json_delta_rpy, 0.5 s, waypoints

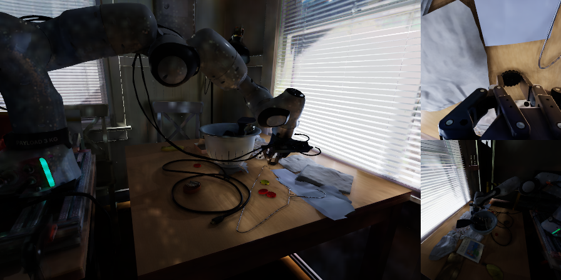R 798 35 14, 15 39 -91, -94 35 0, 31. Camera 154 -671 373, 41 87 -28, 90 -43 1

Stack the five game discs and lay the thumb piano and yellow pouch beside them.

{"arm": {"position": {"x": -21.4, "y": -63.0, "z": 47.5}, "rotation": {"roll": -1.9, "pitch": 0.9, "yaw": 0.2}, "grip": 0.00}}
